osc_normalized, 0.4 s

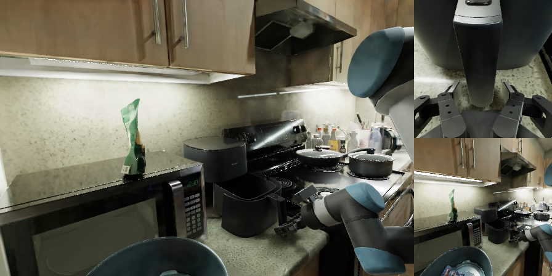R 549 -109 35, 77 4 -63, 5 -100 0, 59. Camera 171 466 450, 81 -57 -14, -58 -81 -5

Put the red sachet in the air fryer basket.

[-0.218, 0.032, 0.306, 0.020, 0.033, -0.026, -1.00]
